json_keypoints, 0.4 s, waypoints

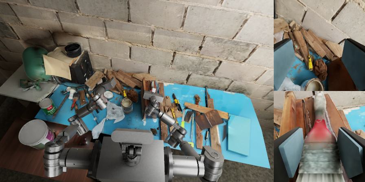R 611 -117 260, 77 2 -63, -11 -98 -17, 41. L 604 227 396, 87 -10 -48, 15 -88 46, 60. Camera -150 -22 1362, 57 2 -82, 6 -100 2
{"right": {"points": [518.0, -119.7, 335.8, 614.2, -87.2, 265.0, 607.7, -146.8, 254.9]}, "left": {"points": [499.4, 239.3, 453.7, 609.7, 191.7, 414.3, 598.1, 261.8, 377.9]}}

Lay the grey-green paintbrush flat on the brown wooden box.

{"right": {"points": [515.8, -115.3, 330.4, 612.4, -76.7, 260.6, 605.1, -147.1, 248.5]}, "left": {"points": [499.4, 239.3, 453.7, 609.7, 191.5, 414.3, 598.0, 262.0, 377.7]}}
